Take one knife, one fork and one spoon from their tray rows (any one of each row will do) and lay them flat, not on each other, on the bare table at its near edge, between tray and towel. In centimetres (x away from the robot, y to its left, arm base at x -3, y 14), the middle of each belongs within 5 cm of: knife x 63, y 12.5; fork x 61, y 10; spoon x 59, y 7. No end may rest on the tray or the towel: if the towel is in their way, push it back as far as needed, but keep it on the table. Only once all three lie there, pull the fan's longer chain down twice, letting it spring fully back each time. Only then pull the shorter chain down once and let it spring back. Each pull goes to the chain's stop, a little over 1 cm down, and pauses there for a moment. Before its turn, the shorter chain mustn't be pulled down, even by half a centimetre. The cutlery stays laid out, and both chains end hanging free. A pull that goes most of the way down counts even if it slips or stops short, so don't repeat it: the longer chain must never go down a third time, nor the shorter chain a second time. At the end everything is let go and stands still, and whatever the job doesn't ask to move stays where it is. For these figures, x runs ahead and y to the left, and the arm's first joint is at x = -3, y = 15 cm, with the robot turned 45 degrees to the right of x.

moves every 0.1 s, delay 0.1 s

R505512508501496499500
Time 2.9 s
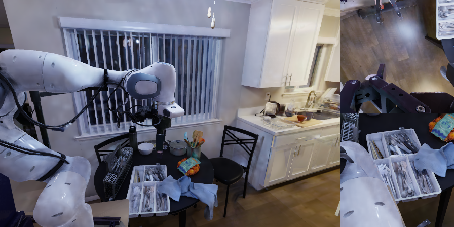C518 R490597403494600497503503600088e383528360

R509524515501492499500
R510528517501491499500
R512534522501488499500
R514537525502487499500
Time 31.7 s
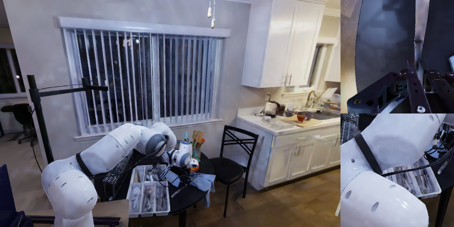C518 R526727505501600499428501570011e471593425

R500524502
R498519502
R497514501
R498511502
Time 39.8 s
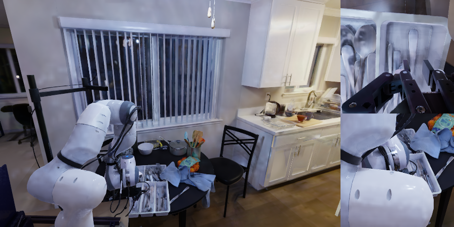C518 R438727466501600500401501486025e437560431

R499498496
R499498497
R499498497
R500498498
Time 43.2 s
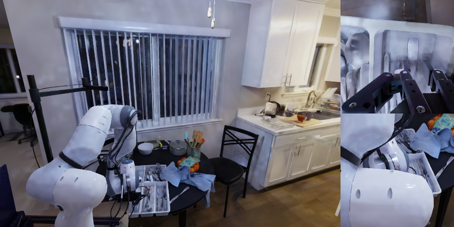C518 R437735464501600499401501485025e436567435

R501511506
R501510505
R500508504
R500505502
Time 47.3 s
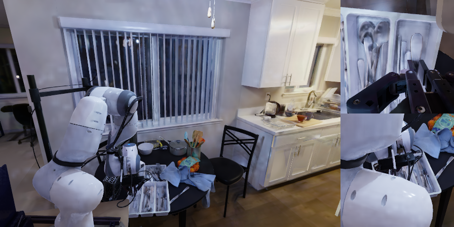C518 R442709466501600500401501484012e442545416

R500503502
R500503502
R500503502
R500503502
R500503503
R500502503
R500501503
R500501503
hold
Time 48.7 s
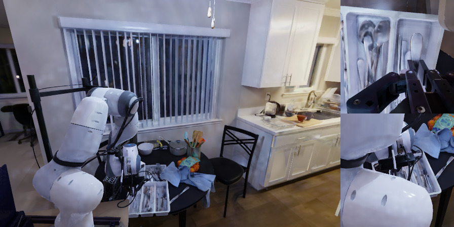C518 R442709467501600500401501485012e443545417

R528500507500512500490
R533501508500513500490
R539502508499515500490
R541503508498517501490
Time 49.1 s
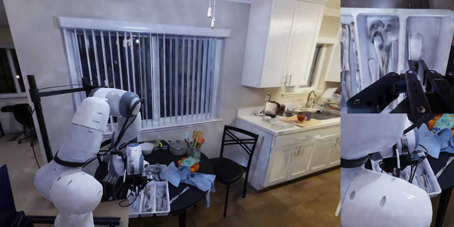C518 R451709469502600502400502495012e446546416

R543504510498518501490
R530503508498514501490
R530503508498514501490
R532504508498516501490
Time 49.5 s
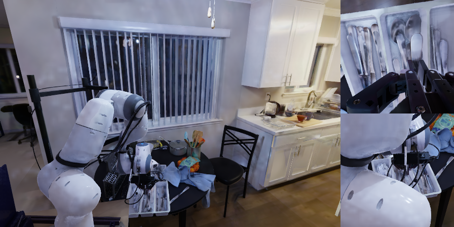C518 R463709472502600502401502510012e451548415

R538503510498518502490
R529503507498513502490
R531503508498514502490
R533504508498515502490
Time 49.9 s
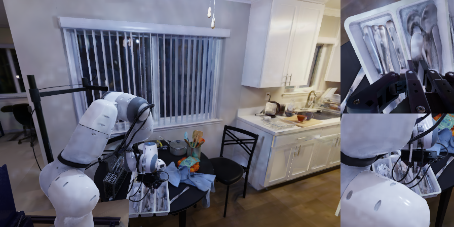C518 R474710475502600502403502524012e455550414

R538503510498518502490
R528503509498514502490
R530503509498514502490
R533504510498515502490
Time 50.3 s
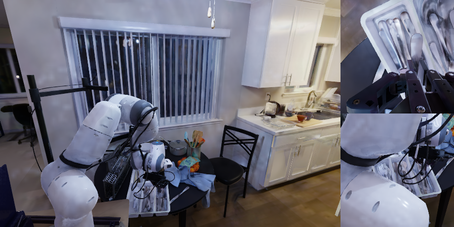C518 R486710478503600502408502540012e459554414

R539503511498518502490
R544504512498519502490
R547504512498520502490
R547505512498520502490
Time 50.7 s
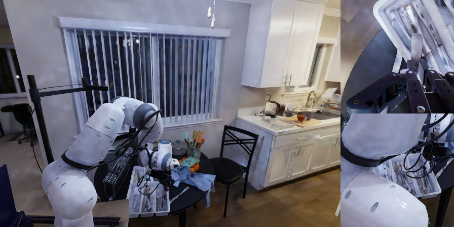C518 R497710480503600501416502554012e463557414

R532505510499514502490
R530510510499515502490
R531515511499517503490
R528515510498516503490
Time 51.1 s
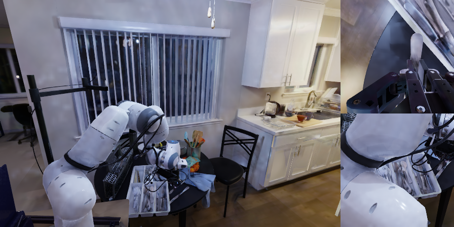C518 R508712483503600501425502566012e466562415

R524526509499511503490
R517537507499506502490
R509535505499504502490
R504538504499502502490
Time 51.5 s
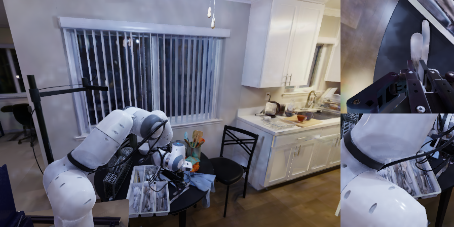C518 R515719484502600500431502572012e469569417

R502536505
R502532506
R503524507
R502520507
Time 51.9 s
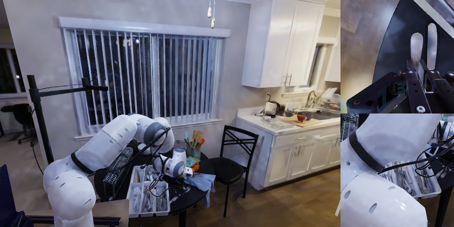C518 R514729484500600499431501573012e472577419

R502517506
R501515506
R501513505
R501509505
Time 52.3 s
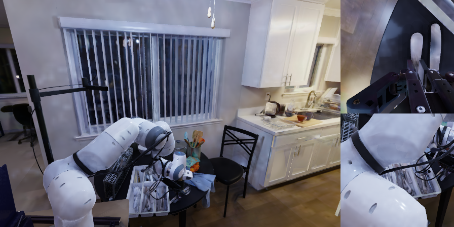C518 R514734484500600499432500573012e473582420

R501509505
R502509505
R502507504
R502508504
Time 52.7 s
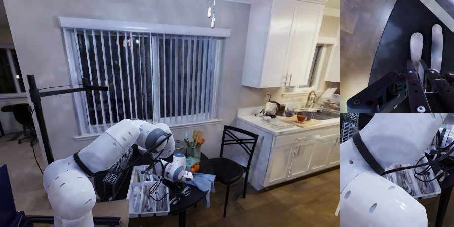C518 R514736484500600499432500573012e473584421

R502508504
R502506504
R502504504
R502503504500500499514
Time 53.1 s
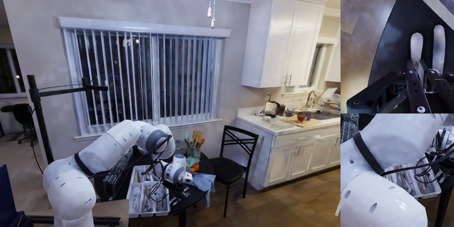C518 R514738484500600499432500573012e473585421

R502501504500500499509
R501501504500500499509
R500501503
hold
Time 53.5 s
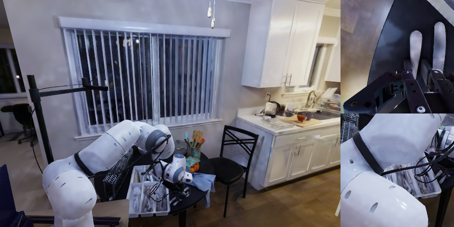C518 R514738486501600499432501573021e472586422

hold
hold
hold
hold
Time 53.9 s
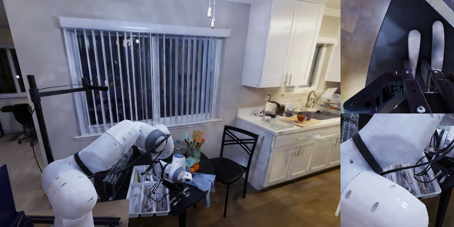C518 R514738486501600499432502573021e471586423

hold
hold
hold
hold
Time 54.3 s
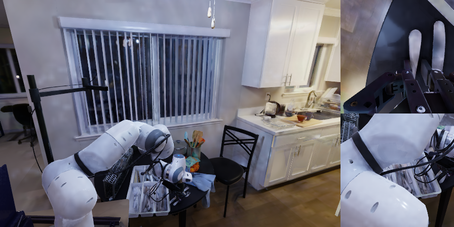C518 R514738486501600499432502573021e471586423

hold
R498492496
R496484493
R497470496
R497456499
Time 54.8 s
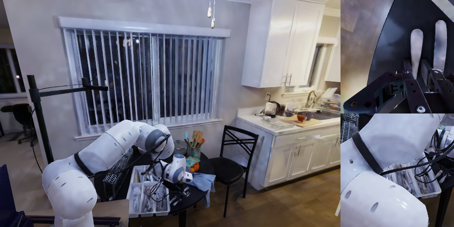C518 R515737485502600500432501573021e471584422

R494441499
R490432497
R477440490497495502500
R467451483496489501500
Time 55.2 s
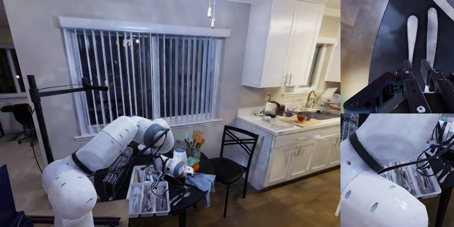C518 R517724489504600502431501572021e470576421

R454467478495482500500
R447479474495477498500
R443485474495474496500
R442487475496472495500
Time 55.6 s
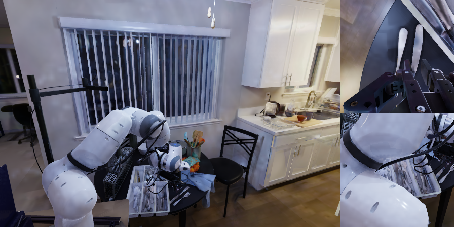C518 R506718486503600500419503558021e465567420

R444487475497472494500
R447486475497472493500
R449485475497472493505
R449484475497472493505
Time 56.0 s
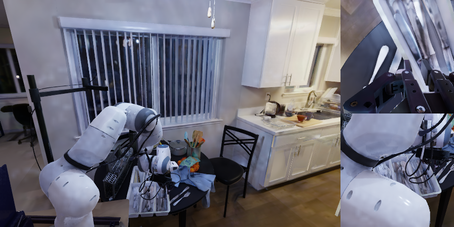C518 R491719482508600500406508534022e458562421

R449483476497472494505
R449483476498472494500
R451486477498472494500
R453489477498472494500
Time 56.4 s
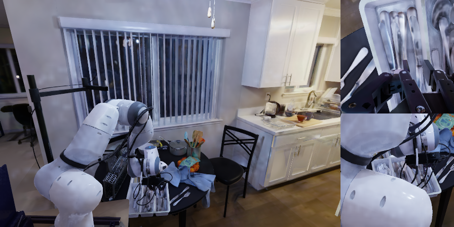C518 R475718477514599502401514503026e448558425

R460497479498477495500
R467503482498482496500
R476504486499488497500
R485509489499493498500
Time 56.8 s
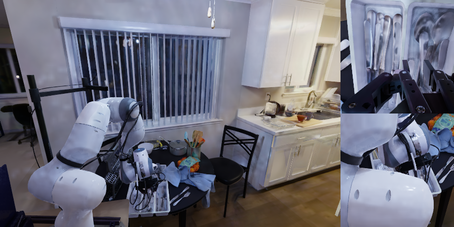C518 R467719474517598503403518484026e440557428

R490512491
R493513492
R495512494
R496511497
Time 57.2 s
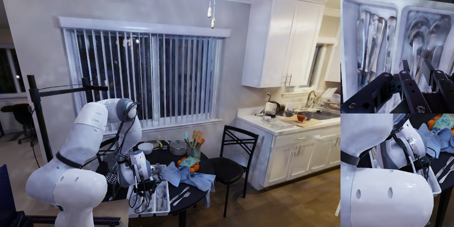C518 R465723472518598503404518481026e436560430

R496510499
R496509500
R495509500
R495506500
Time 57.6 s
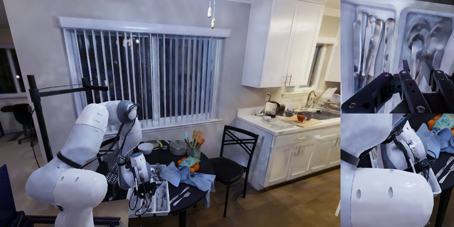C518 R465726472518598503404518480026e436562432

R496504500
R496501499
R496500499
R496499499
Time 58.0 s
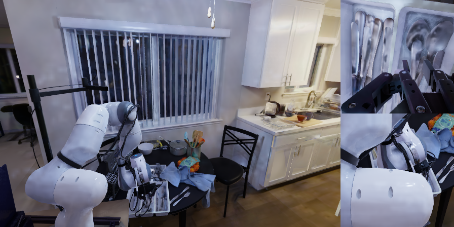C518 R465727472518598503404518480026e436563433

R496499499
R496499499
R497499499
R499499499
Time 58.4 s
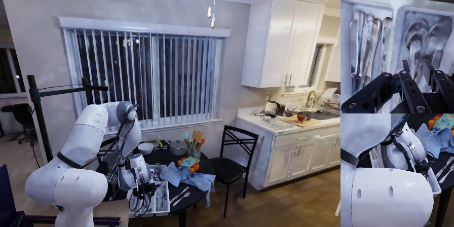C518 R464727472518598503404519481026e435563433

R500500499
R500500499
hold
hold
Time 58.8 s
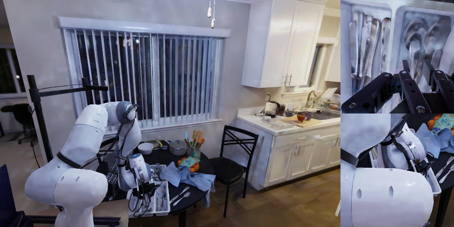C518 R464727472518598503403519482026e435564433

hold
R500505499500501501500
R500510500
R501515500500502501500
R502518502501503500500
R503515504
R503514504
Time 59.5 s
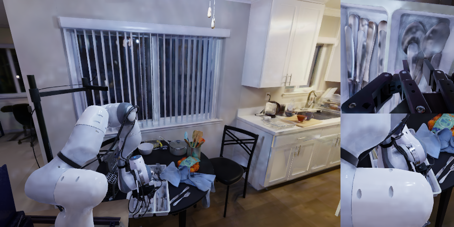C518 R464731471518598503403518484026e435567435

R503512505
R502511505
R502511506
R502510505
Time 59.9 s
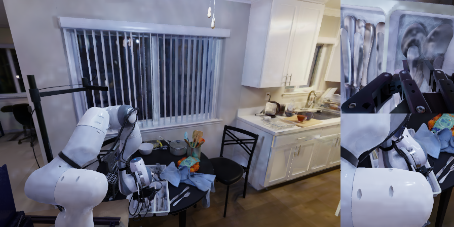C518 R464733471518598503403518484026e435569436

R502509505
R502508505
R502507505
R502506505
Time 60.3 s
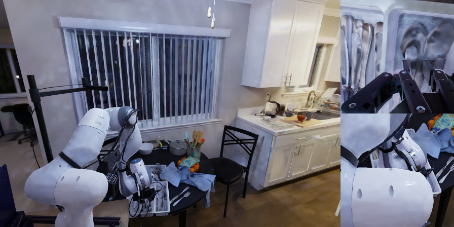C518 R464734471518598503403518484026e434571437

R502506505
R502506505
R502506505
R502506504
R501506503
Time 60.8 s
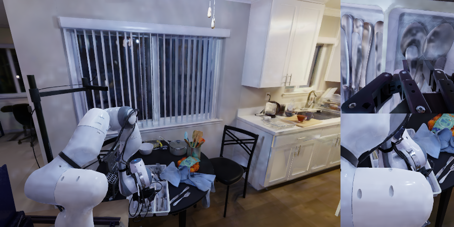C518 R464734472518598503403518485026e434571437

R501506502
R501506502
R501506502
R501506502
R502502503
R503498503
R504499503
R504500503
R504501502
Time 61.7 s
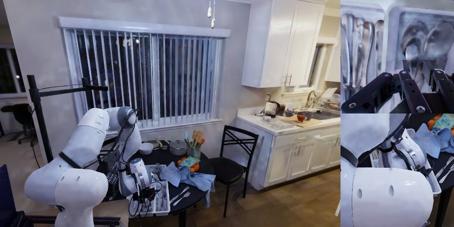C518 R464734472518598504403519485026e434571437

R504503501
R503505500
R503507500
R503506500
R503506500
R503506500
R503506500
R503506500
R503506500
R503506500
R503506500
R503501500
R504495499
R504493499
R504491499
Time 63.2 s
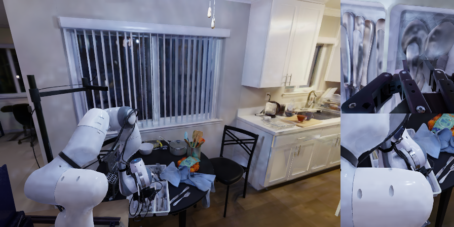C518 R465734472518598504403519485026e434571437

R505493500
R504494500
R504496500
R503498499
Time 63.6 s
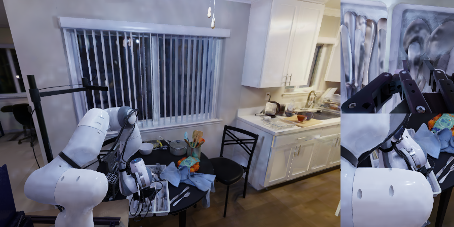C518 R465734473519598504403519485026e434571437

R502500498
R502501498
R502502498
R502503499
R502504499
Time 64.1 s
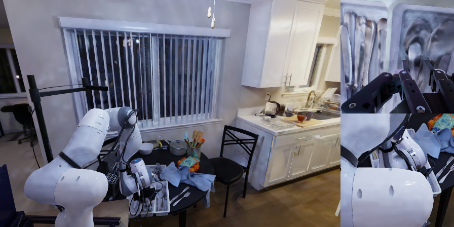C518 R465735473519598504403519485026e434572437

R501504499
R501503499
R501503499
R501503499
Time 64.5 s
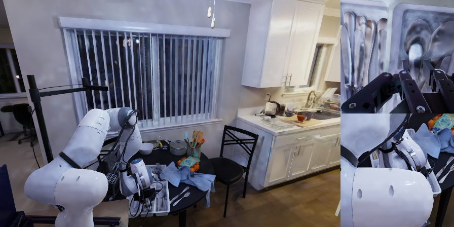C518 R465735473519598504403519485026e434572437

R501503499
R501503499
R500503499
R500503499
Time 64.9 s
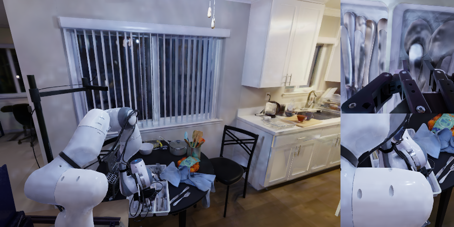C518 R466735473519598504403519486026e434572437

R500503499
R500502499499499501474
R500502499499499501474
R500503498499499501476
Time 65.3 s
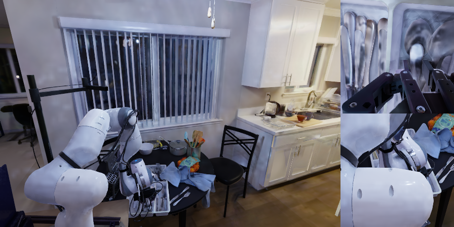C518 R466735473519598504403519486015e434572437

R499503497499499501485
R499504495498499501488
R500504495498499501489
R500504495498499501489
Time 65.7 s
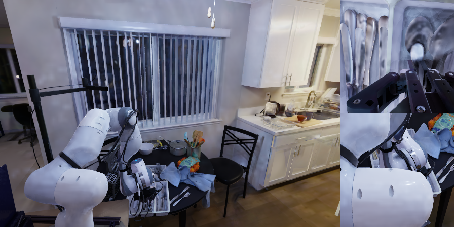C518 R466735474519598504403519486011e434572437

R500504495498499501489
R500504495
R500504495
R500504495
R500504495
R498497492
R497490488
R498477491
R499465493
R501449494498499501492
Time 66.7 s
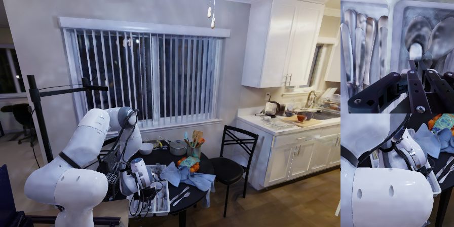C518 R466734474519598505403519486003e435569436

R502434494
R510426493497498500500
R517422490497498500500
R500500500500500500500
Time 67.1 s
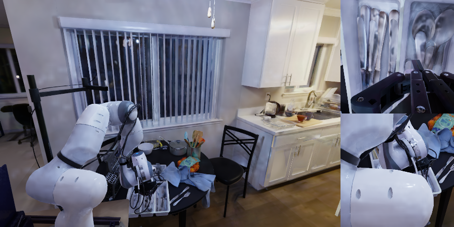C518 R470718477519598506403519488000e438561431

R500500500
R493514497
R493511499
R497503502
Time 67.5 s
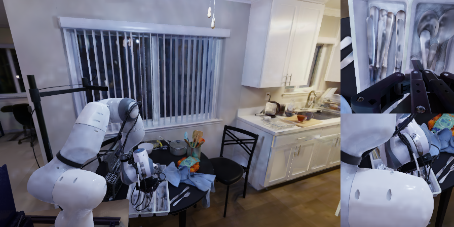C518 R469721476518598505402518488000e440558429

R500497503
R500494503
R500494502
R499495500
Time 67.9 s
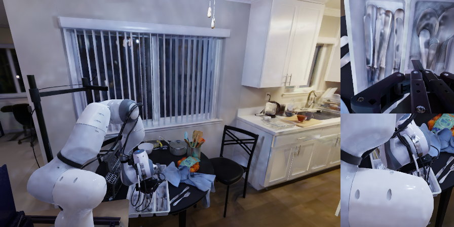C518 R469721477518598505402519488000e440560429

R499495498
R500495498
R500496498
R500496497
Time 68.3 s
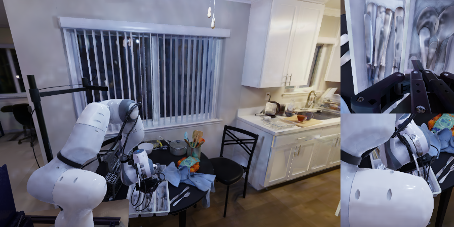C518 R469720478518598506403519487000e439559429

R499498496
R499499496
R499499496
R499500497
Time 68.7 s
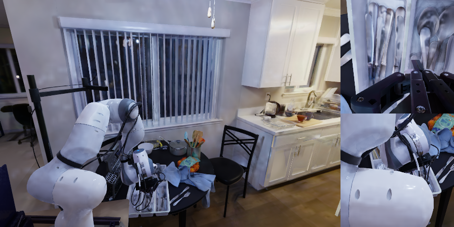C518 R469720477518598506403519487000e439559429

hold
hold
hold
hold
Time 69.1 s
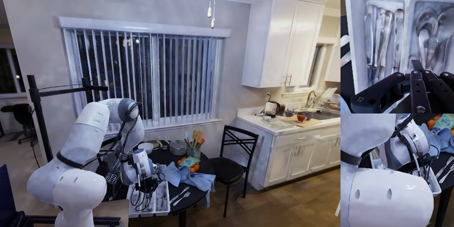C518 R469720477518598505403519487000e439559429

hold
R496505498499498503514
R492510495497496505514
R489515492496494508527
R490518491496492510518
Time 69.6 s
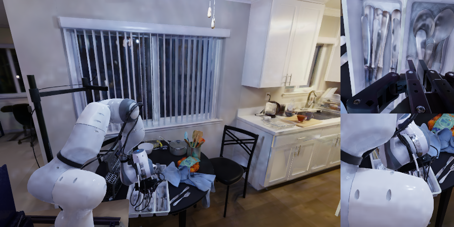C518 R466721475515599504402516486015e442559428

R495516494497493508515
R498517498498495506509
R499519501499496503500
R497520503499496502500
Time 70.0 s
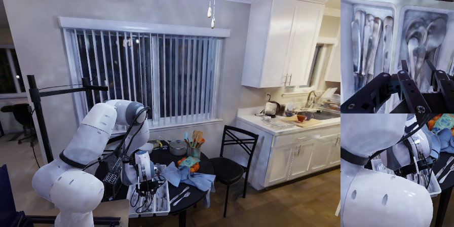C518 R465723472509600502402510483030e448560426

R497518506500496501500
R499518508500497501500
R500519509501497501500
R501520509501497501500
